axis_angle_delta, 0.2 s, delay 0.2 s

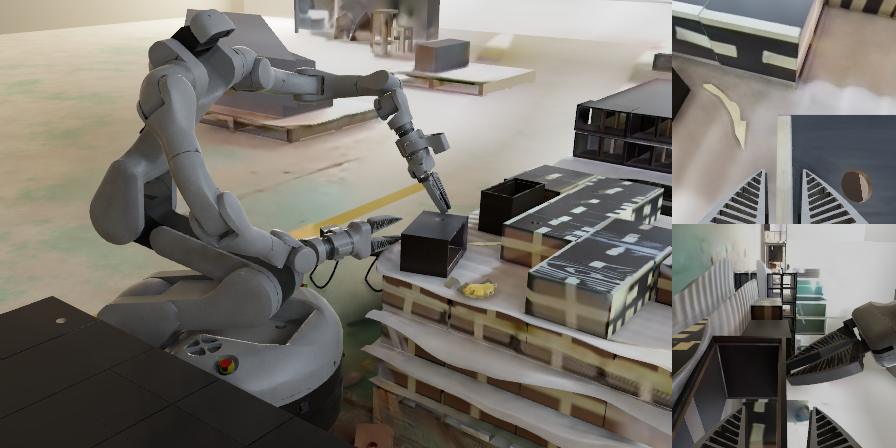R 437 246 103, 56 83 0, 0 0 100, 47. L 537 401 128, 50 -3 -86, -6 -100 0, 25. Camera 970 -1732 861, -32 88 -34, 94 34 0

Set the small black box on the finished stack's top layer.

right position: 4.3 2.2 0.1; rotation: 0.00 -0.02 -1.00 6.3; gripper: 4.8
left rotation: 0.74 0.64 -0.20 0.1; gripper: 2.6
